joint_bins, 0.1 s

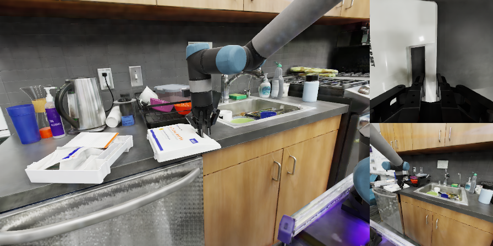R joints -171 -81 116 -124 -93 21, 460 196 26, -1 -5 -100, -21 -98 5, 18. Camera -71 581 280, 82 -47 -31, -51 -86 -6

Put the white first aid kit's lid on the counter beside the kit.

128 128 128 128 128 128 0
